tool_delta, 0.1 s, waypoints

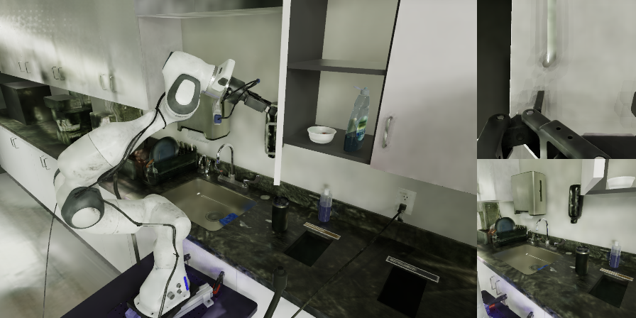R 109 216 925, 90 42 9, -9 -2 100, 87. Camera 1048, 0 38 92, 100 0 0

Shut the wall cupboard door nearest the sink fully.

R453492577499502498501
